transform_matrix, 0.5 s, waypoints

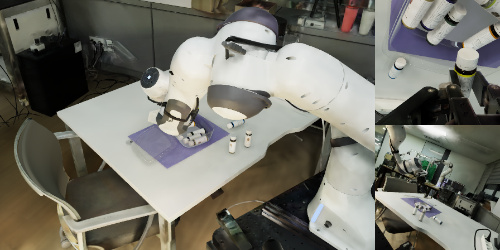R 612 80 114, 29 -60 -74, 90 43 0, 22. Camera -307 679 836, 69 -44 -58, -54 -84 0
matrix: -0.319 0.903 0.287 0.612 0.673 0.429 -0.602 0.080 -0.667 0.001 -0.745 0.114; gripper: 0.022

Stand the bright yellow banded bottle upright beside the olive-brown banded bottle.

matrix: -0.700 0.678 0.224 0.571 0.395 0.629 -0.669 0.076 -0.595 -0.380 -0.709 0.135; gripper: 0.000
